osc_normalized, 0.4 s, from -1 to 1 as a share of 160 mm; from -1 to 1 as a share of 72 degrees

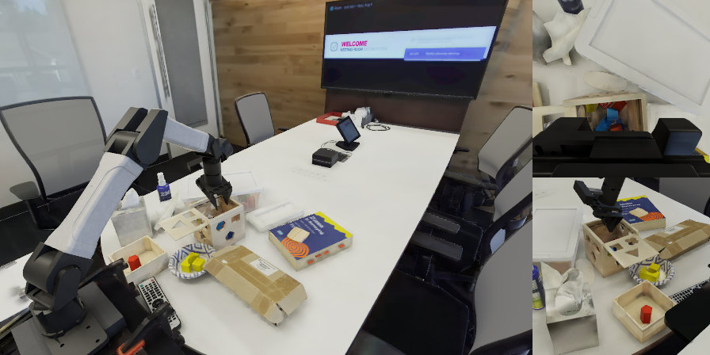R 506 130 137, 21 29 -93, 96 -23 14, 40. Camera -10 -493 640, 70 56 -45, 62 -79 -2

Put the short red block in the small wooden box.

[0.024, -0.085, -0.223, -0.098, -0.011, 0.003, -0.21]
